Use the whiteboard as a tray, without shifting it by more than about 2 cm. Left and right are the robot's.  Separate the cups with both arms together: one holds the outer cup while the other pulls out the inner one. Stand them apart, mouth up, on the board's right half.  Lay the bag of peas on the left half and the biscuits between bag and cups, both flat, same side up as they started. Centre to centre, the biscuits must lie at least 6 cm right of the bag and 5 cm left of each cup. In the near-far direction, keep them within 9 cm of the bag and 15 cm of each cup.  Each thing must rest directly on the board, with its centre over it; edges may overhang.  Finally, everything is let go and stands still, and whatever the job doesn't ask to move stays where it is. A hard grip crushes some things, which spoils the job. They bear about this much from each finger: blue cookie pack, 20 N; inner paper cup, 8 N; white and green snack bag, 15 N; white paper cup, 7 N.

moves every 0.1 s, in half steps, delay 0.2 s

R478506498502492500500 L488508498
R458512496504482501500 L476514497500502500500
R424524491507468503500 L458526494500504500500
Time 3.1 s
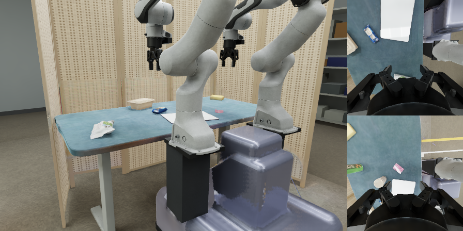C515 R585518619498600500548501412085e643433515 L476520555499600497548498412085e534432455

R396534488509458504500 L441538490500506500500
R365550484511444506500 L423552487498508498500
R345560480511436506500 L413564485498510498500
R327568478513428507500 L400574482498512498500
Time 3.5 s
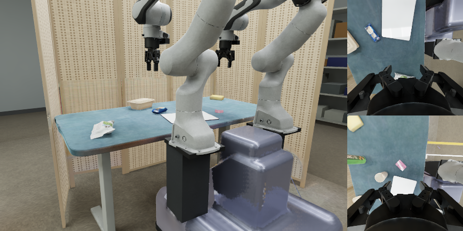C515 R570520617496600506566507425085e642431520 L468523554499600499547499412085e532431458

R317572479513424507500 L390582481498512498500
R308574479513420507500 L382586477496514497500
R304572480513420505500 L377588474496514497500
R300568479513418505500 L373588473496516497500
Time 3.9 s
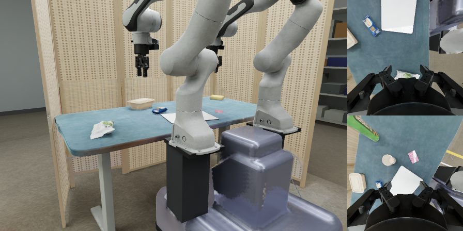C515 R545528613489599513589515456085e635427532 L454533551500600501543500410085e525427466

R301568477513416505500 L371584473496516497500
R303566468516414503500 L368582468496516499500
R304566460518412503500 L368582464496516499500
R309562444520410504500 L370582454496516499500
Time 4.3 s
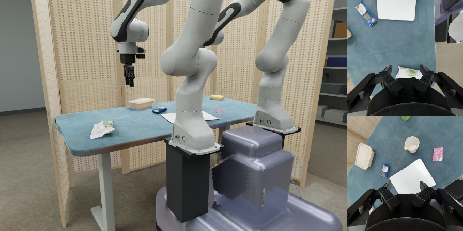C515 R517536607480597515598520497085e621425545 L437543547501600502537501407085e515425477

R314558431519408506500 L373582449496516497500
R325552417519408506500 L379582444497516495500
R330546408521408506500 L383582441499516496500
R341540396521408508500 L389586440498516498500
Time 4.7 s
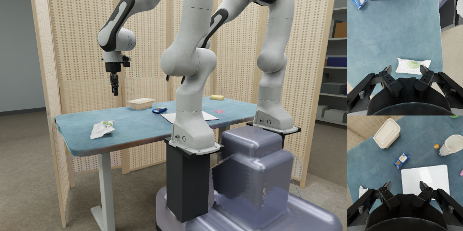C515 R495542597472595514590521537085e607427553 L422552540502600502532501405085e505425487

R347536385521408508500 L395590441498514498500
R353536376521408508500 L405592445498512498500
R356534370521408508500 L412592448496512497500
R359544369519410508500 L423590456496510497500
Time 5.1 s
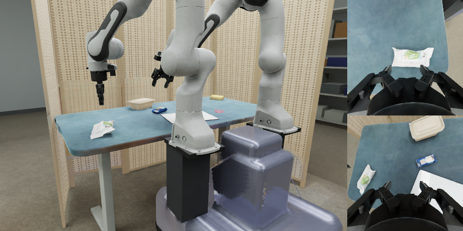C515 R474546579464593509563517576085e594431558 L408562530503600503526502403085e494428497

R361552369517414509500 L432586462496510497500
R366570374515422509500 L445576471498508500500
R371582379515428509500 L453568479498506500500
R378598384513436509500 L468548488
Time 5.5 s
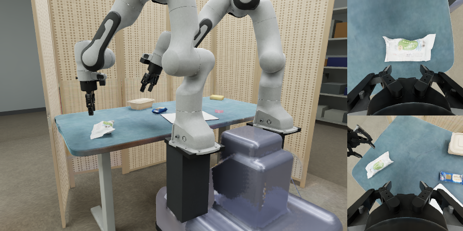C515 R455552556459591501520508598085e579440561 L398574523504600501522501403085e483434505

R383608388511442508500 L478532496
R395610402509452508500 L485520501
R403610414509458508500 L489514504
R417596433507468507500 L491512502
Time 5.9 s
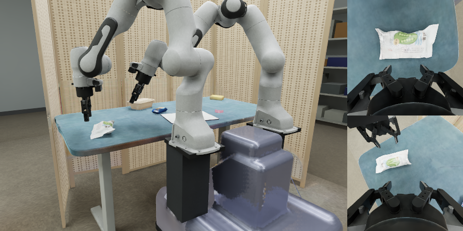C515 R443563540458591494495504600085e567451562 L396577522504600500522499402085e479436508

R427582447507474507500 L492512498
R445552469505482507500 L494510497
R460530486503488507500 L496508497
R472514499503492505500
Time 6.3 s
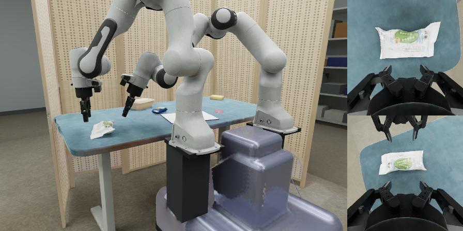C515 R435576530458590491482502598085e557462560 L394579522504600501521500402085e478437508

R479506504503494505500
R485504503503496505500
R489506502 L502496502
R492508500
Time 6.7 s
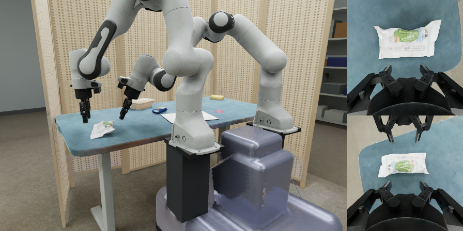C515 R433576530457590491480501598085e555465560 L394579522504600501521500402085e477438509

R494508497
R494506497
R496502497
hold
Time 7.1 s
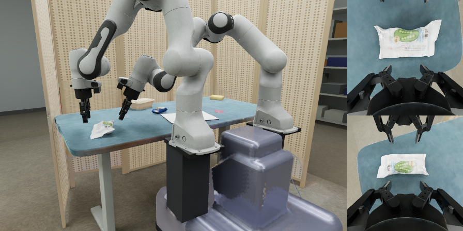C515 R432577530457590491479500598085e554466560 L394579522504600501521500402085e477438509

hold
hold
hold
hold
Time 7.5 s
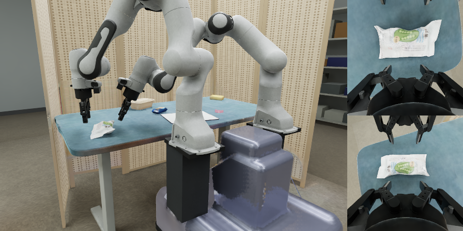C515 R432577530456589491479500598085e554467560 L394579522504600501521500402085e477438509

hold
hold
hold
hold
hold
L504500499
L504500499
L504500499
L504500499
L504500499
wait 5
R500512498500498500500 L496512489500494500500
R498526498 L492522478500490500500
R495542495500496500500 L494540480500490500500
R489556492498494500500 L493556482500492500500
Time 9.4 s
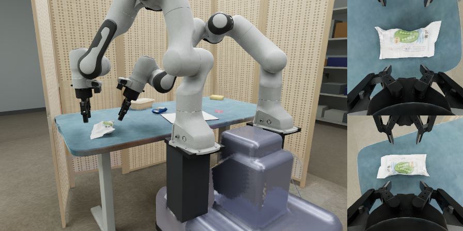C515 R432578530457590491479499598085e554468560 L395579522504600502523501403085e477438509

R484564489498492500500 L492570488
R476568489498492502500 L493578495
R472560488497494504500 L492574498
R469554490497494504500 L490568498
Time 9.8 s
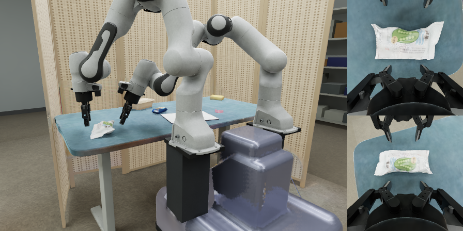C515 R433585530458590490476500597085e552471560 L396586520505600502527500404085e474440510

R471538490 L486548497
R473524493 L482532497
R475514493 L480520498
R479508494 L478516500
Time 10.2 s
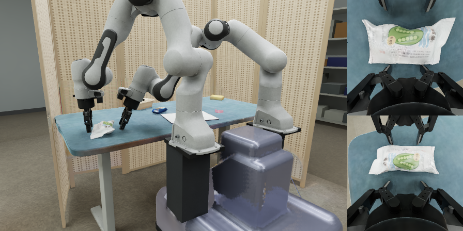C515 R432590529458590489474500597085e550475560 L398591520505600501527499404085e471443512

R481508494 L480516500
R485508495 L482516499
R489508496 L486514499
R494506497 L492510500
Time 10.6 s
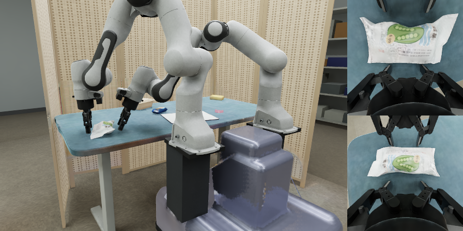C515 R430590529457590489474500597085e549477560 L396592520504600502526501403085e470444512

R498502498 L496504501
hold
R502496498
R502496500
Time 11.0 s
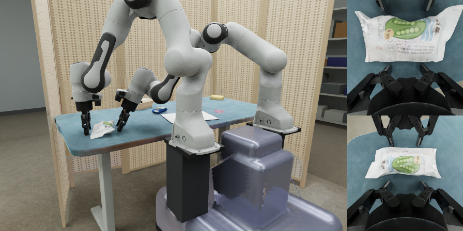C515 R429592529457590488474500597085e549478560 L395593520504600501525500403085e469445513

R504496501
R504498503
R504498503 L502496502
R504498503
R504498503
R504498503
R504498501 L502496502
R504498501
R504500501
R504500501
R504500501
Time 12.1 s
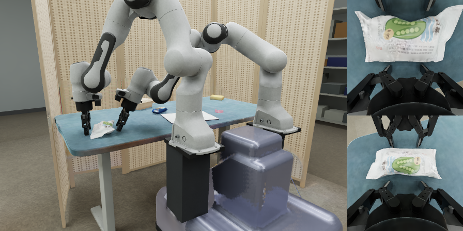C515 R429591528457589488474501596085e549478560 L395593520504600501525500403085e469445513

R504500501
R504500501
R498500498 L507496503
R491498496 L513496505
R483498495 L521496506
R474500495 L529496510
R468502496 L537496511
R464506495 L542498512
R465510493 L548498513
R467514493 L552498514
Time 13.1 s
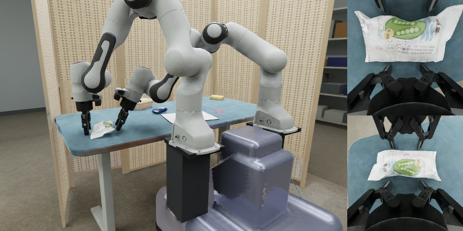C515 R427589528457589488473500596085e549479560 L395594520503600501525500403085e469445513

R473516493 L552498514
R477516493 L552498514
R481514494 L550498514
R481512494 L549498512
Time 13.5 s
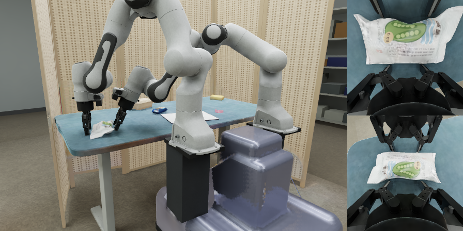C515 R425590528457589488473500596085e548481560 L395594520502600501525501403085e469445513

R483512495 L547498511
R483510495 L547498511501498494500
R485510493 L547498511501498494500
R489506494 L547498511501498494500
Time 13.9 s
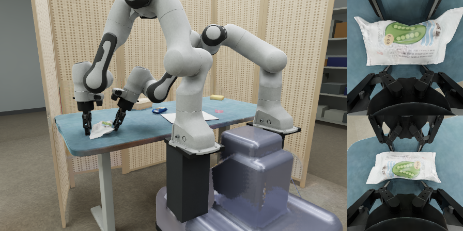C515 R424590528457590488473500596085e548482560 L395594520502600501524501403085e470444513

R493504497 L547498511501498494500
R496500499 L547498511501498494500
L547498511501498494500
R502496502 L547498511501498494500
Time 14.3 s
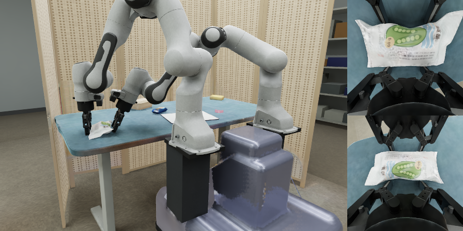C515 R423592527457590488474501596085e547484559 L395594520502600501524501403085e470444513

R502496502 L547498511501498494500
R502498502 L547498511501498494500
R502498502 L547494511501498494500
R502498502 L547492511501498494500
R502498502 L547490511501498494500
R502498502 L547490511501498494500
R502498502 L547490509501498494500
R502498502 L545490509501498494500
